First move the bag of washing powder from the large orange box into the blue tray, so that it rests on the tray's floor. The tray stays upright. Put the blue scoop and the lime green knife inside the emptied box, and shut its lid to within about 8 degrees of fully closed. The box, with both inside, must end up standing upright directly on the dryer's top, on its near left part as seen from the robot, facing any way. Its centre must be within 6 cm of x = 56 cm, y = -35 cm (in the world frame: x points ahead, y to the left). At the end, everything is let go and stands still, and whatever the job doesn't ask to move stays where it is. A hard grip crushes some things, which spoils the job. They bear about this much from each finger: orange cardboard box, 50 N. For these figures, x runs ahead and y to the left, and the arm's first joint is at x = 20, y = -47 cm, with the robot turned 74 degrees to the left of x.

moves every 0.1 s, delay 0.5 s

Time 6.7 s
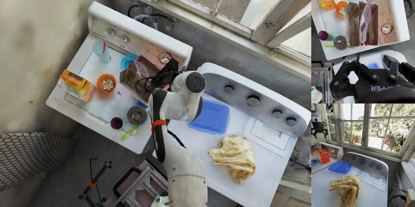C579 R514759322483596523569495572078e516672190

R491497516500505502500
R493497515500504502500
R493497514501504502500
R492497513501504501500
R492498513501504501500
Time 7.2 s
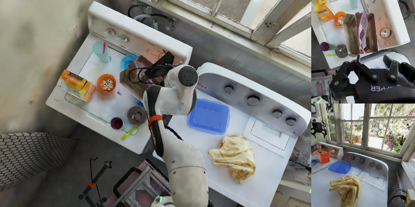C579 R506759330482595525576498564078e518674196

R492498513500504501500
R494498511500503501500
R496498509
R498498507
R499498506
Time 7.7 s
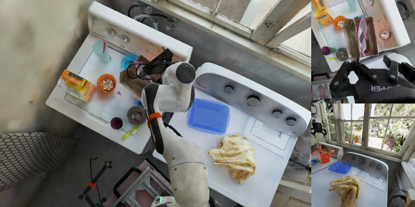C579 R503758333481595525579500561078e519675198

R500497506
R500497506
R499498505
R499499503
hold
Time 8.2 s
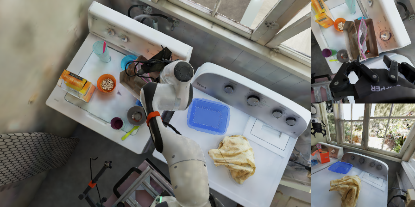C579 R502759335480595525580500560078e520676200

hold
hold
hold
hold
R493504504
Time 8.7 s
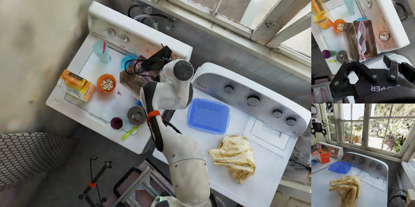C579 R502758336481595526581500559078e520676201

R485508510
R474514518
R467518525
R467519528
R467523530
R469525531
R471526531
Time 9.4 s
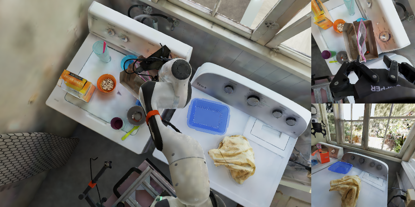C579 R501758337481595526581500559078e520676202

R474531529
R479533526
R486527520e489515521
R491525516e488512516
R494521512
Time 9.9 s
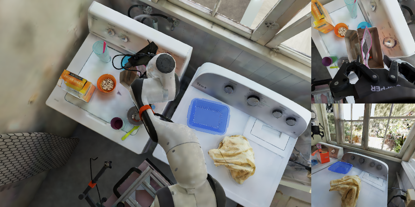C579 R487766345481595525580500559078e521682213

R494517508
R495515506
R497511505
R498509505e491502502
R499508504e489501501
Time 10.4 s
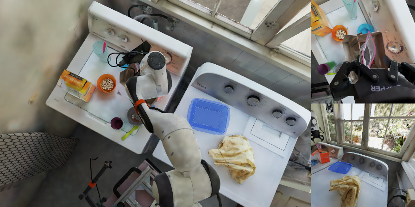C579 R481777351482595525581500559078e520689221

R498508503
R497507503
R498508502502498502500
R500507502502498502500
R500505502
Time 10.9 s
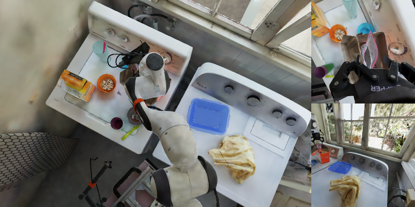C579 R479784353482595525581500559078e518691224

R500502501e494498498
Re494497497
hold
R500497500
R501497499
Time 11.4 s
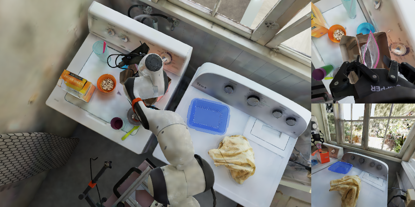C579 R479787353482595525581500558078e516692225

R502497498
R502498497
R501498496
R500499496
R500501496
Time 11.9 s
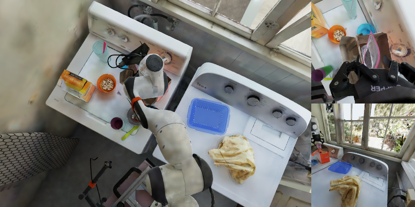C579 R478788354481595526581500559078e515692226

R500501497
R501501498
hold
hold
hold
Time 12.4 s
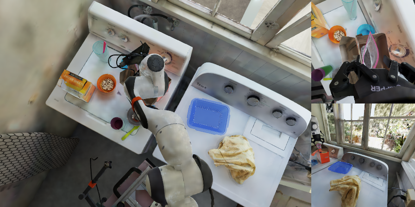C579 R479787354480594526580500560078e515692225

hold
hold
R500500501500500500460
R500500501500500500460
R500500501500500500460
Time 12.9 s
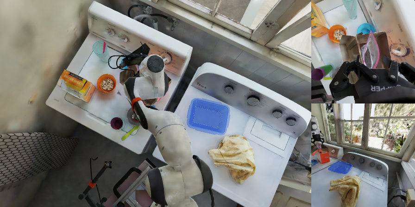C579 R479787353481595526580500560078e515691225

R500500501500500500460
R500500501500500500460
R500500500500500500460
R500501500500500500460
R500501500500500500460
R500501500500500500460
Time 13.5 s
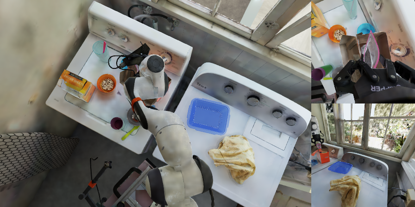C579 R479787353481595526580500560052e515691225

R500501500500500500460
hold
hold
hold
hold
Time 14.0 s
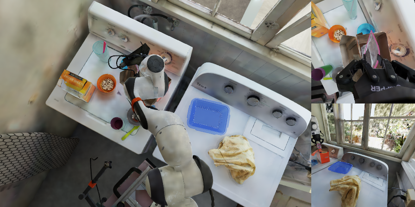C579 R479787353481595526580500560042e515691224

R500490500
R500478500
R500464500
R500450500
R499440499
R499437498
R498432498e492489486
R499429498e492491488
R499423499
R498417499
R498414500
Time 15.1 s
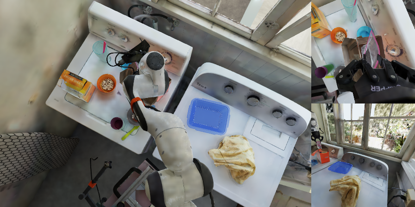C579 R479779354481594527580499560042e514689222

R498413500
R502415499
R506418497
R519439492498500500490
R530458487498499500490
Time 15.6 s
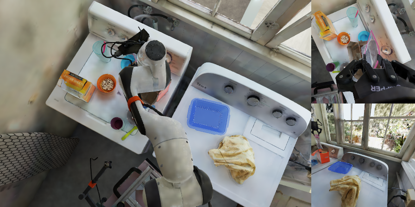C579 R479751353481594527580499560042e513685217

R537475483498498501490
R542488479499497501490
R545493474499496501490
R546497469499495500490
R534497472499496500490
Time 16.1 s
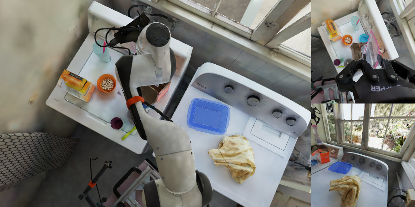C579 R482724351481594527580499560042e513684216

R533497471499496500490
R533497470500496500490
R537498468500496500490
R531497473500497500490
R533498473500497501490
